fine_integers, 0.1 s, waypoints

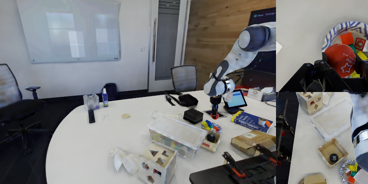R 599 -240 117, -5 -17 -98, -63 77 -11, 49. Camera -151 621 662, 89 -29 -35, -30 -95 1
59851,-24010,11719,10109,-28587,2277,4944

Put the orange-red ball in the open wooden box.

58543,-23781,12586,9947,-28500,2242,877
